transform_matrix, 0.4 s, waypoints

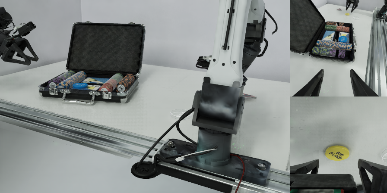R 330 -312 41, 20 47 -86, -92 40 1, 71. L 187 293 113, 34 -75 -57, -91 -42 0, 61. Camera -497 -514 318, 84 44 -32, 47 -88 1
right matrix: -0.342 -0.918 0.200 0.330 -0.786 0.396 0.475 -0.312 -0.515 0.005 -0.857 0.041; gripper: 0.071
left matrix: 0.234 -0.910 0.343 0.187 -0.521 -0.416 -0.746 0.293 0.821 -0.004 -0.571 0.113; gripper: 0.061

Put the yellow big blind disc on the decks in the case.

right matrix: -0.331 -0.921 0.204 0.332 -0.784 0.389 0.484 -0.310 -0.526 0.000 -0.851 0.032; gripper: 0.072
left matrix: 0.231 -0.911 0.343 0.187 -0.519 -0.413 -0.748 0.293 0.823 -0.006 -0.568 0.114; gripper: 0.062
